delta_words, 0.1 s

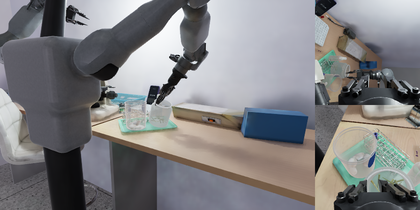R 0 208 957, -54 82 16, 35 5 94, 26. L -388 -205 1164, 90 41 -14, 39 -91 -12, 32. Camera 336, 0 22 98, 100 0 0

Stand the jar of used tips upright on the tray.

R right 15 up 28 near 3 tipaway 0 open 1 L right 0 tipaway 0 close 1
